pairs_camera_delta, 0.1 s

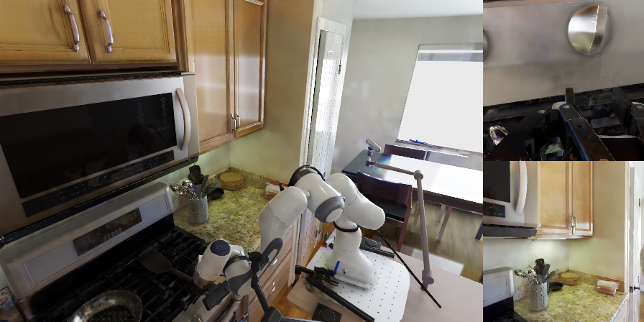R -211 578 1035, -41 81 42, -57 13 -81, 43. Camera 985, 0 -92 -38

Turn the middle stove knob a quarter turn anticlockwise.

position x=+21 y=-5 z=-4 rotation rx=+0.4 ry=+0.9 rz=+1.5 grip=+1
